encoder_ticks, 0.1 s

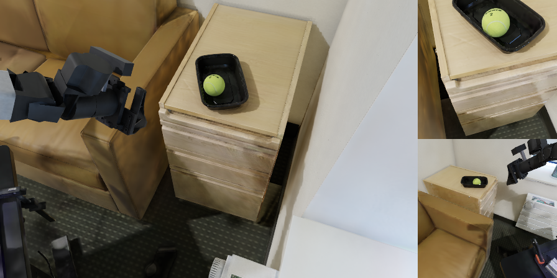R joints 5 115 82 -9 -18 -18, 516 79 184, 68 36 -64, 49 -87 4, 73. Camera 467 -432 787, 25 51 -82, 90 -44 0
2100,3358,2982,1948,1848,1839,73

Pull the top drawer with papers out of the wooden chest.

2126,3536,3031,2113,1746,1728,73
